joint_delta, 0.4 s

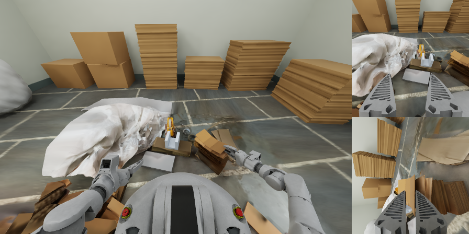R joints -52 -10 39 -71 58 -59 17, 541 -356 263, 83 34 -44, -35 -29 -89, 29. L joints 108 -1 -11 -161 -4 51 -7, 346 272 428, 79 0 -61, 0 -100 -1, 119. Base. Camera 45 25 976, 78 0 -63, 0 -100 0

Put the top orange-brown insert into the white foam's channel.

R507503497505499503500501 L500500500500500500500499 B500500500
